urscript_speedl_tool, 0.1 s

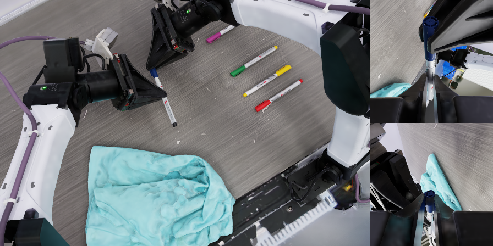R -69 631 255, -80 50 -32, 47 86 19, 13. L -57 630 189, 82 47 31, 43 -88 19, 9. Camera 759, 0 98 19, 100 0 0

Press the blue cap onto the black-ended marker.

speedl(in_tool([0.000, 0.000, 0.000, 0.00, 0.00, 0.00]), a=5) # right
rq_move(255) # right
speedl(in_tool([0.000, 0.000, 0.000, 0.00, 0.00, 0.00]), a=5) # left
rq_move(255) # left
